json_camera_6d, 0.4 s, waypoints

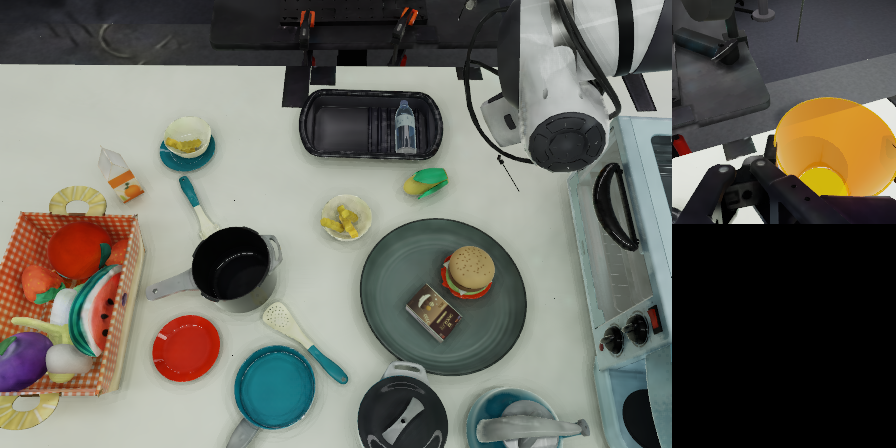R 327 -250 763, 30 -50 81, 94 31 -15, 76. Camera 749, 0 -45 -89
{"arm": {"position": [0.327, -0.250, 0.763], "rotation": [0.176, -0.807, -0.564, 0.938, 0.312, -0.153], "gripper": 0.076}}

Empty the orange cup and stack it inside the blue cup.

{"arm": {"position": [0.337, -0.272, 0.808], "rotation": [0.177, -0.812, -0.556, 0.941, 0.305, -0.146], "gripper": 0.036}}
